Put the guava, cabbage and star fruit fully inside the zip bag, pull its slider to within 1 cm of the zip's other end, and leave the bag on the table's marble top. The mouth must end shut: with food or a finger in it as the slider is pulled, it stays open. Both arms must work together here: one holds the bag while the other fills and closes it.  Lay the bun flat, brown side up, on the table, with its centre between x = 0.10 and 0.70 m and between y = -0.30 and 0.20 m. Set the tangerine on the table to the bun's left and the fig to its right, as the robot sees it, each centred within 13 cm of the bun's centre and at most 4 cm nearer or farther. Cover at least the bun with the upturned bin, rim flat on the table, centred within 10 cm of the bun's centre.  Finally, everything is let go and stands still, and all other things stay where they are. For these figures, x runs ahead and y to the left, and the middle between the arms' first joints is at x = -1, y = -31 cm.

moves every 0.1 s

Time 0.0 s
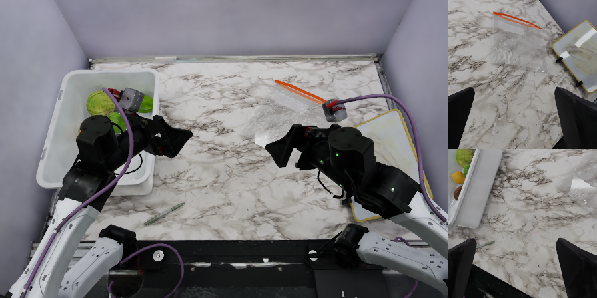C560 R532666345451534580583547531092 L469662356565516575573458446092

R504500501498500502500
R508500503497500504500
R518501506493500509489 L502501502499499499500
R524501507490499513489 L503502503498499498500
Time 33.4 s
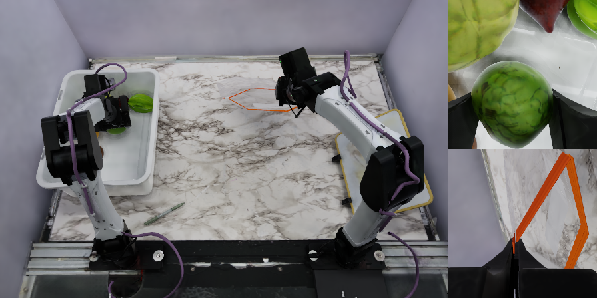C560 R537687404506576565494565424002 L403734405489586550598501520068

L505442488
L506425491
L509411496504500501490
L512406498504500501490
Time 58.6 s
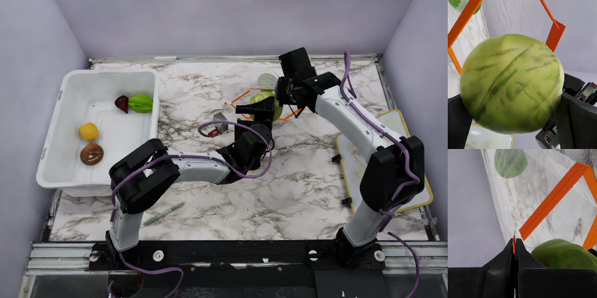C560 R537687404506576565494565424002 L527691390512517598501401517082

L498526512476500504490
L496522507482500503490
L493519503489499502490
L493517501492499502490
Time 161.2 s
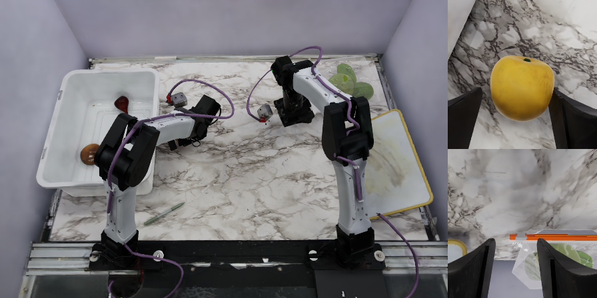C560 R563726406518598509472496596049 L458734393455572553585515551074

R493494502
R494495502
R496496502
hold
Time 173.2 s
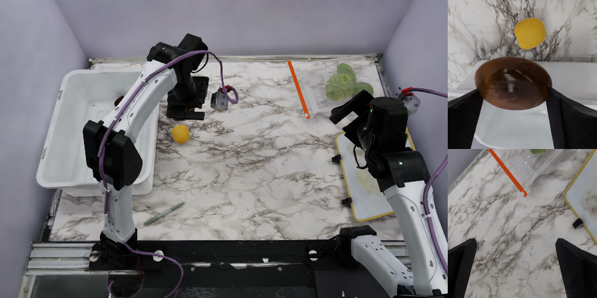C560 R576672366514547587576551460091 L467692390510598519488520403071

L543530510497507500490
L527548507494503502490
L519559508492500502490
L514564507493498501490
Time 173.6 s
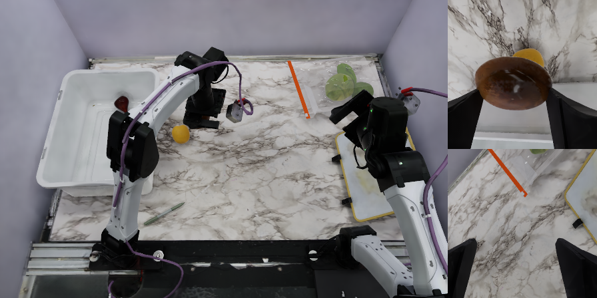C560 R576672366514547587576551460091 L477709391506599509480510402071

L512568505494498501490
L511564503497498499490
L511557504
L512542506503499496490
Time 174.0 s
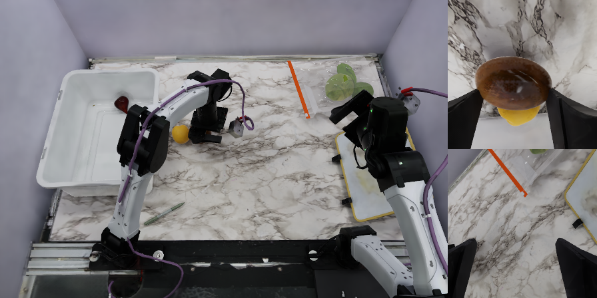C560 R576672366514547587576551460091 L477728391502600501481502402071

L512532508504499495490
L512520509504499495490
L510513506504499495490
L509506504503499496490
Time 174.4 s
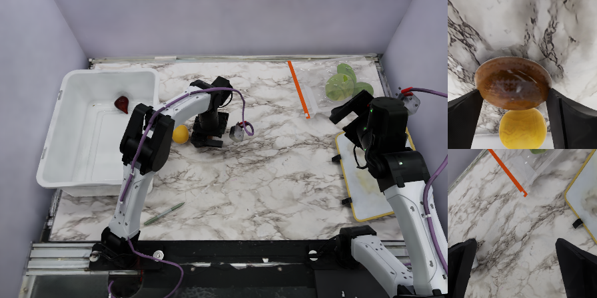C560 R576672366514547587576551460091 L478737392503600503481504402071

L508503502502499496490
L508500502501498497520
L507499500501499497520
L506499500501499497518
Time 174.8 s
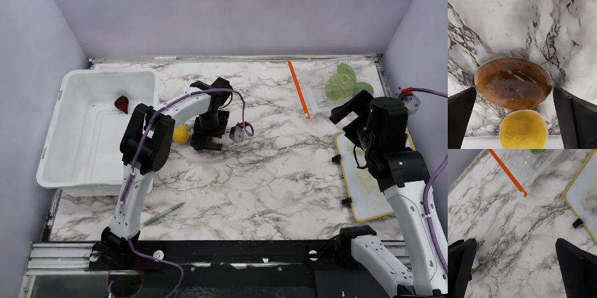C560 R576672366514547587576551460091 L478738392504600504481505402088

L507499500501499497500
L506499499
L505498498
L503498498
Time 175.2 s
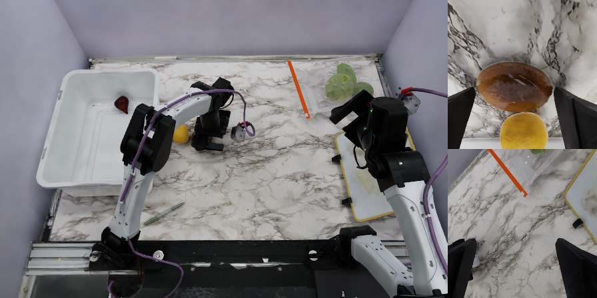C560 R576672366514547587576551460091 L479738392505600505482505402090

L501498499
L500497500
L500496501
L500496501
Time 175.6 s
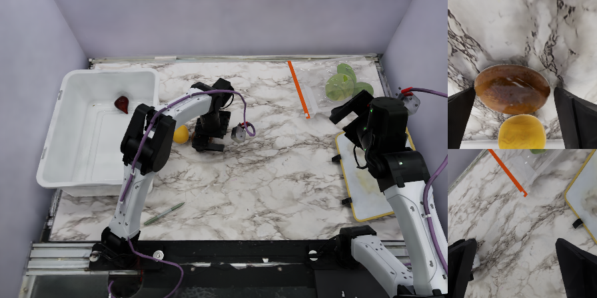C560 R576672366514547587576551460091 L480738392506600504482505402090

L500496501
L500497501
L500497502
L500497502
L500497501
L500497502
L500497502
L500497501
L500497501
L500497501
L500497501
L500498501
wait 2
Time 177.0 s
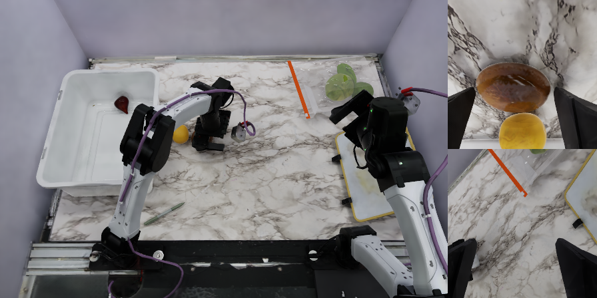C560 R576672366514547587576551460091 L480738392506600504482505402090

hold
L500496500
L500493500
L500482500
L500471501502500499500
L500453501504500498500
L500439502507500497500
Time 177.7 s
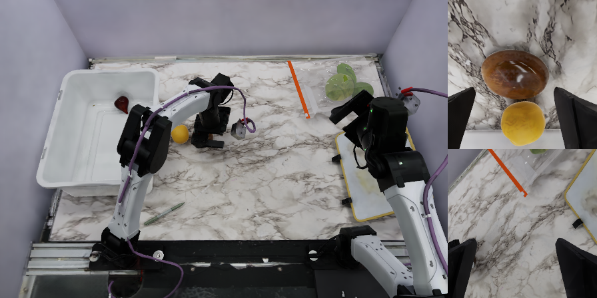C560 R576672366514547587576551460091 L480733392507600506482507402090

L500426502509500496500
L500421501510500495500
L496426500509497495500
L492434499508494495500
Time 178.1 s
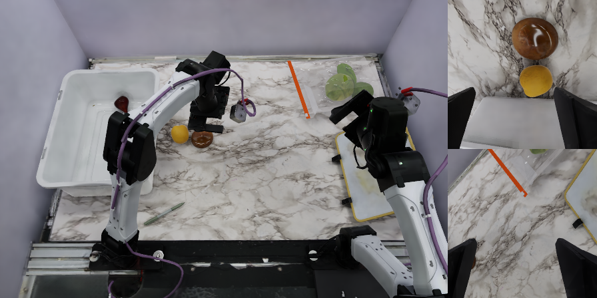C560 R576672366514547587576551460091 L481706394515597519483521404090

L486450499507488494500
L482462500507483493500
L474477503507476491500
L468488506506470489500
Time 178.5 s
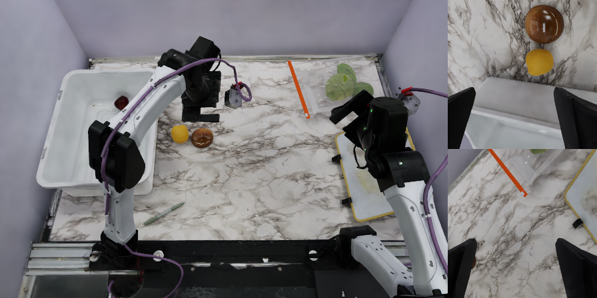C560 R576672366514547587576551460091 L476693392519594529499530404090

L466499509506466487495
L467503513508464486495
L470503516509463484494
L471501518511463484500
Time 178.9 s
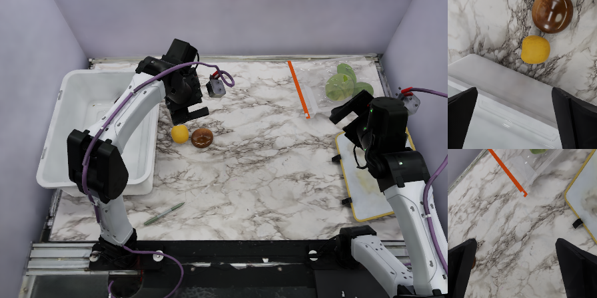C560 R576672366514547587576551460091 L466693392519590538532531411085

L471498520512462483500
L470498521512461484500
L469498521512461484495
L468498521512461484495
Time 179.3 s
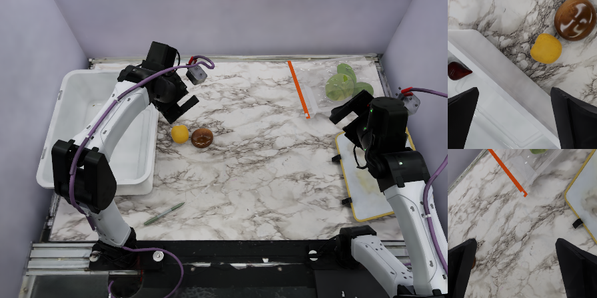C560 R576672366514547587576551460091 L457692394517585550561531427083

L467499520512461484495
L466498520512461484500
L466498520513461484500
L466498520513461484500
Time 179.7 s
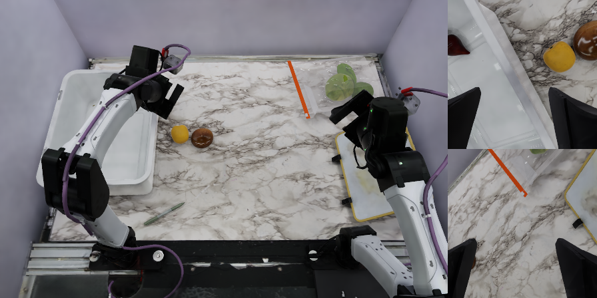C560 R576672366514547587576551460091 L446692397508578562588524459078

L465498519513461484495
L464497519513460484495
L463497519513460484495
L462497518512460484500
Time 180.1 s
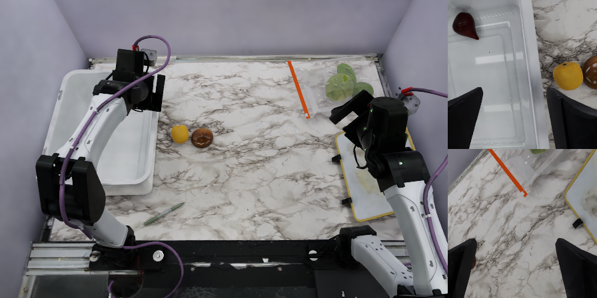C560 R576672366514547587576551460091 L438691399497573568599513490073

L462499518512461485500
L462500517512461485500
L462508518511465487500
L463515519510468489500
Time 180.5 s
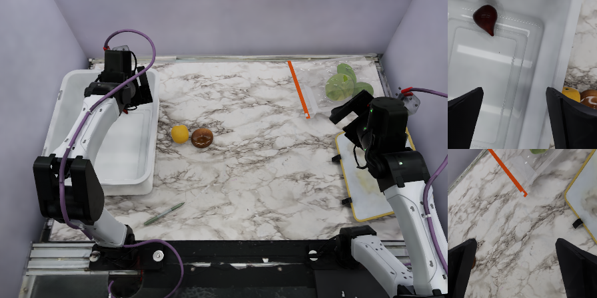C560 R576672366514547587576551460091 L427691401482569570596497527072

L463527523509474492500
L465538527507480494500
L467552531504486497500
L468560533503491499500
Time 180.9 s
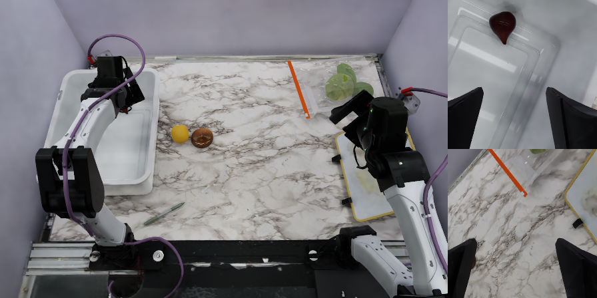C560 R576672366514547587576551460091 L418700406474568569589489543072

L473555531503494500500
L477547529504497500500
L483533526505498501500
L486524522505499501500
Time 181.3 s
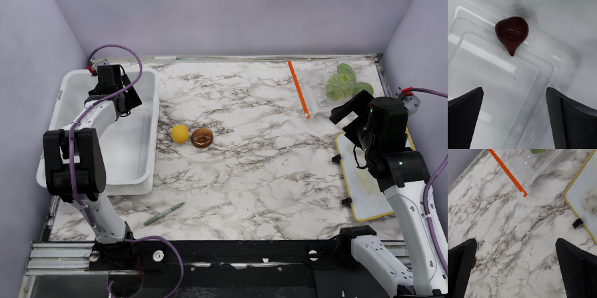C560 R576672366514547587576551460091 L412713411473568568588488547072

L490518516504499502500
L492515511
L493514508
L493514506
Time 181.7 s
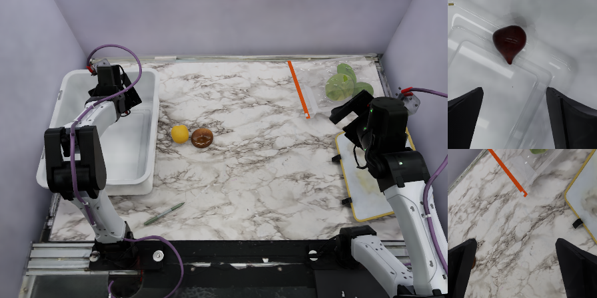C560 R576672366514547587576551460091 L412713413473565571588486546072

L493515505
L493516504
L494515503
L495510501
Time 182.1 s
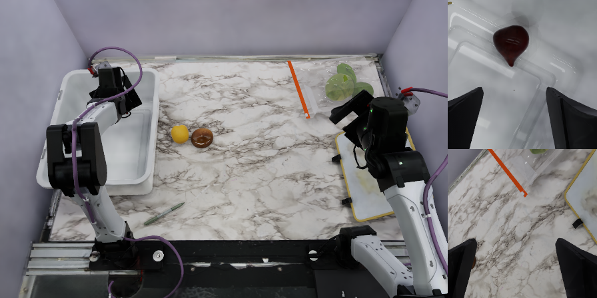C560 R576672366514547587576551460091 L411716414472566570588487547072

L497502502
L498497502
L498496501
L498497500
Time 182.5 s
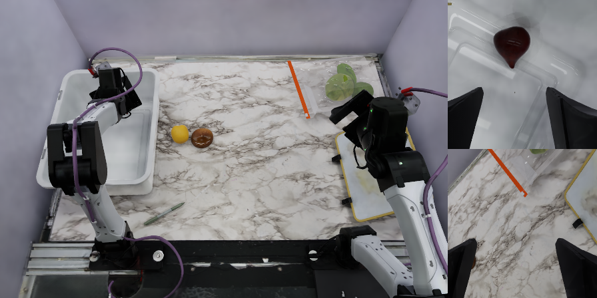C560 R576672366514547587576551460091 L411717415472565570588488546072

L499498500
L499498500
hold
hold
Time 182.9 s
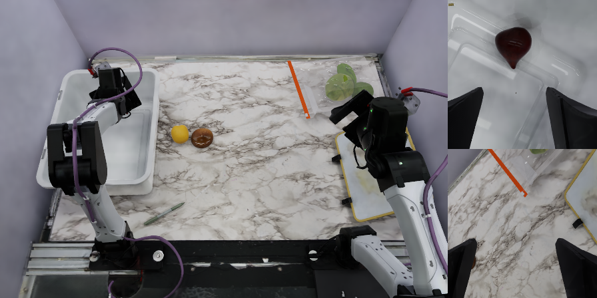C560 R576672366514547587576551460091 L410717414471565570587488547072

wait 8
L500498501
L500498501
L500497501
L498502507
L495507512
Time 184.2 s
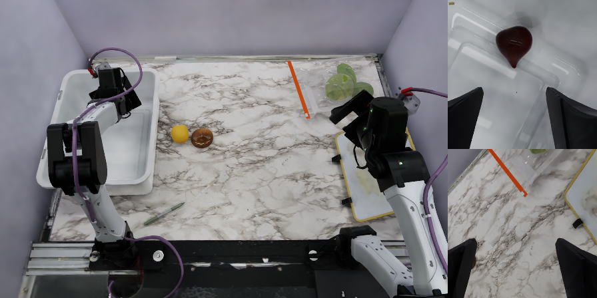C560 R576672366514547587576551460091 L410717415471565570587488547072

L491517520
L489530525
L490536526
L493535525
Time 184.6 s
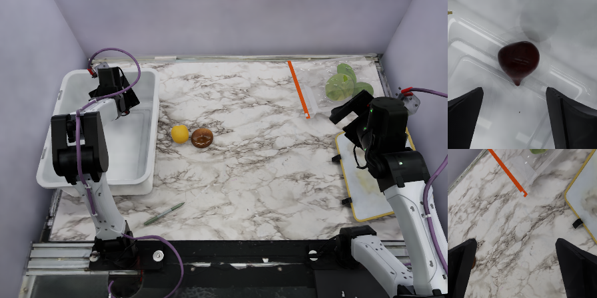C560 R576672366514547587576551460091 L406724420469567568586489549072

L496525523502503499500
L498516521503503499500
L499510518504503499500
L500509515503503500500
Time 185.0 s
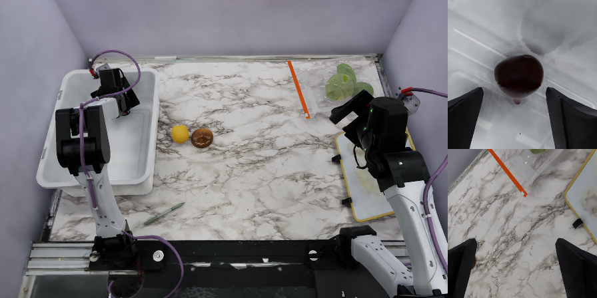C560 R576672366514547587576551460091 L404730425470567568586489549072

L501510513503503500500
L501512511502503500500
L501511510
L501509509
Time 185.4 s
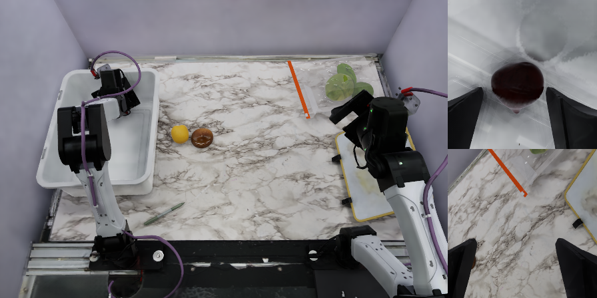C560 R576672366514547587576551460091 L404733426470566568587490549072

L501506508
L502505506
L503504505
L503505504
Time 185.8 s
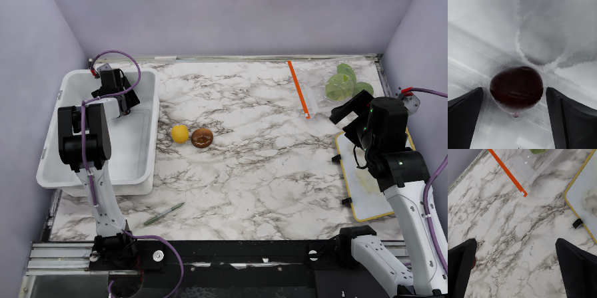C560 R576672366514547587576551460091 L403733427470566569587489548072

L503505503
L502504502
L501502501
hold
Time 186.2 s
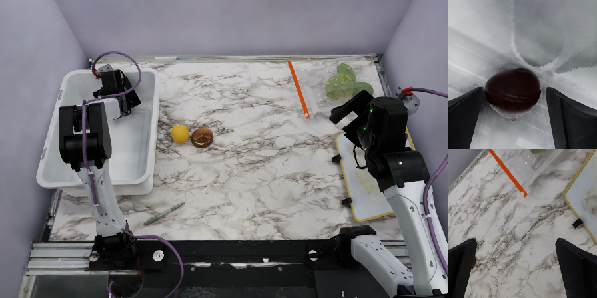C560 R576672366514547587576551460091 L404734428471565570588488547072

hold
hold
L500501499499499500460
L500501499499499500460
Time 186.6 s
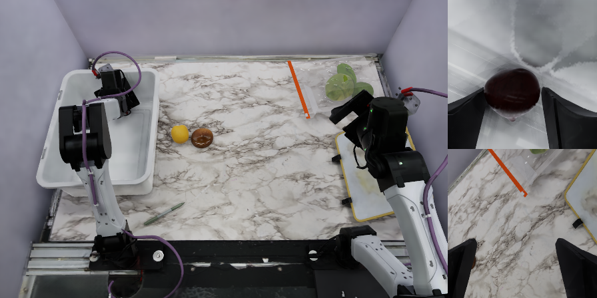C560 R576672366514547587576551460091 L404734428472565570588488546054

L500500499499499500471
L500501499499500499488
L500501499499500499488
L501501499499500499488
hold
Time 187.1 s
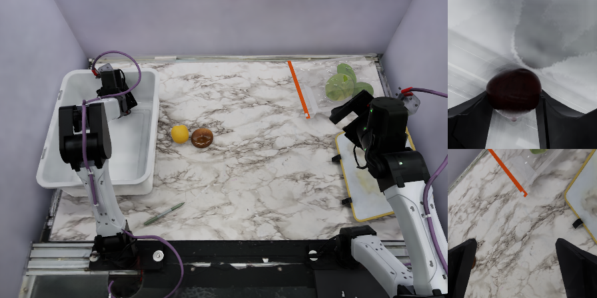C560 R576672366514547587576551460091 L404734429472565570588488546046

hold
hold
hold
hold
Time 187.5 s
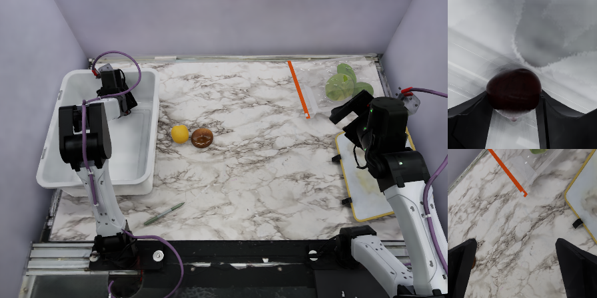C560 R576672366514547587576551460091 L404734428472566570588488547046

hold
L501495498
L501490496
L503477491
L505464487
L508445481
L511428481
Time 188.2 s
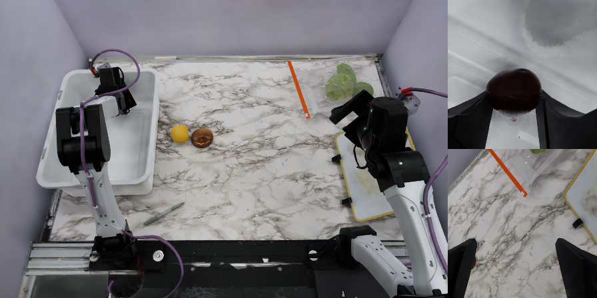C560 R576672366514547587576551460091 L405731425472568567588489547046

L514416480504500501490
L517414480503500501490
L522418479
L526423478
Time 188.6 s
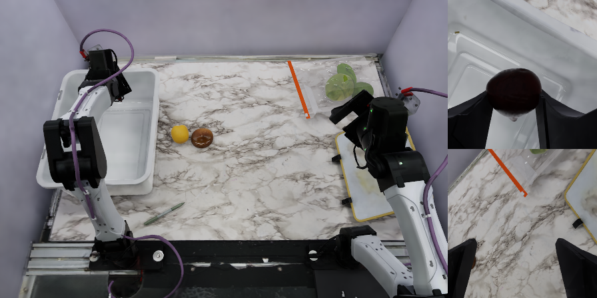C560 R576672366514547587576551460091 L408705421472565571588487546046

L536440474499502501490
L544453471498503501490
L558472470498504501490
L567483471499505501490
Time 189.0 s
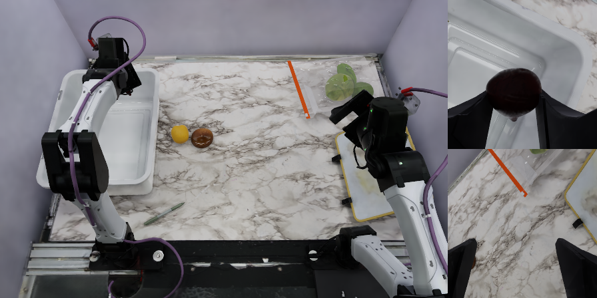C560 R576672366514547587576551460091 L423692416476566571590487542046

L572489473500505501490
L571493472501505501490
L568498471500504502490
L565501471500503502490
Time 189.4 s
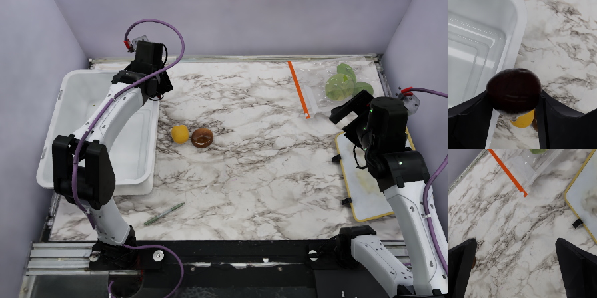C560 R576672366514547587576551460091 L445691411484566573594487533046

L565500472501503502490
L564500473501503502490
L564500475501502502490
L564499477501502502490
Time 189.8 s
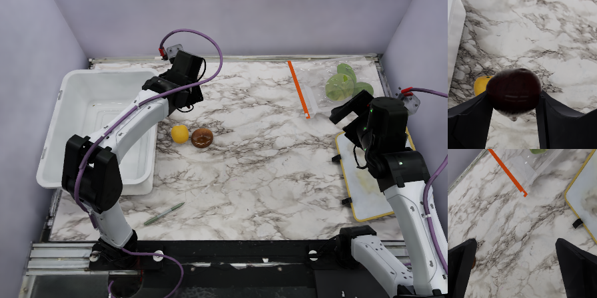C560 R576672366514547587576551460091 L471691402491567574596487523046

L564502481502502502490
L562505482502502502490
L551518484501501503490
L541529487501500503490
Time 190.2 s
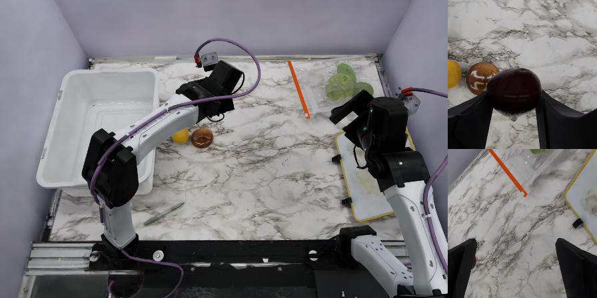C560 R576672366514547587576551460091 L492694396496567574598487516046

L525546491502498503490
L516558495503497502490
L508568497503497501490
L506572499504497501490
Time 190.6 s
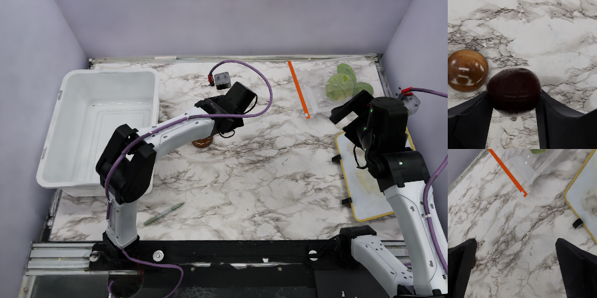C560 R576672366514547587576551460091 L497712394494569572598490517046

L505564501505498500490
L505554503506498499490
L505538503507498498490
L504527503507498498490
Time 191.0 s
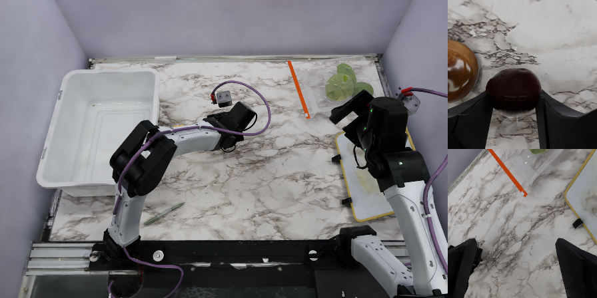C560 R576672366514547587576551460091 L498730394494569572598490518046

L502517502506498499490
L501511500505499500490
L500507498504499501490
L497507496503499502490
